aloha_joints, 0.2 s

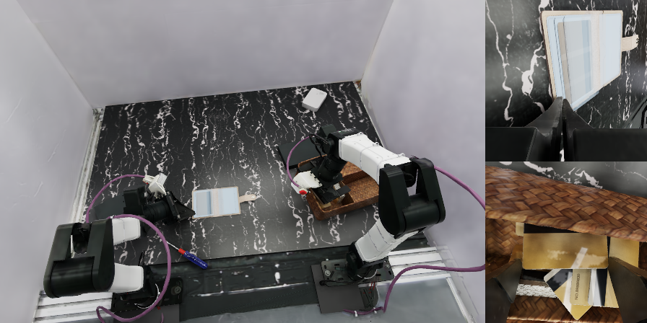R joints 8 91 58 -60 -12 -108, 263 -267 53, -8 18 -98, 90 43 1, 90. L joints 0 81 16 17 43 -24, 239 181 17, 48 -68 -54, -9 -66 75, 0. Camera -143 26 891, 54 -4 -84, -10 -99 -2
[0.002, 1.420, 0.281, 0.288, 0.750, -0.420, 0.00, 0.147, 1.594, 1.010, -1.039, -0.203, -1.882, 0.99]

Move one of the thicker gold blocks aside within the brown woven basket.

[0.002, 1.436, 0.275, 0.272, 0.718, -0.415, 0.00, 0.154, 1.599, 1.004, -1.029, -0.201, -1.880, 1.00]
